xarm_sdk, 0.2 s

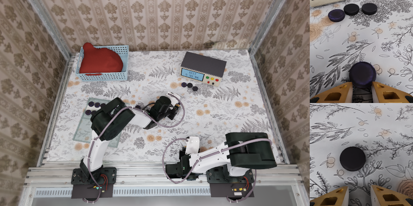R 120 -142 13, 73 -13 -67, -12 -99 6, 22. L 359 -83 12, 63 -57 -53, -67 -74 0, 21. Camera -156 -6 944, 49 3 -87, 0 -100 -4
right.set_servo_cartesian([119.9, -142.4, 13.4, 175.2, -47.6, -3.5])
right.set_gripper_position(205)
left.set_servo_cartesian([359.1, -83.2, 12.1, 179.7, -58.0, -41.9])
left.set_gripper_position(193)

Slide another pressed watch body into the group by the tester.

right.set_servo_cartesian([131.1, -136.4, 16.1, 179.2, -52.4, -7.6])
right.set_gripper_position(201)
left.set_servo_cartesian([378.5, -98.2, -11.5, 179.9, -55.8, -42.2])
left.set_gripper_position(201)
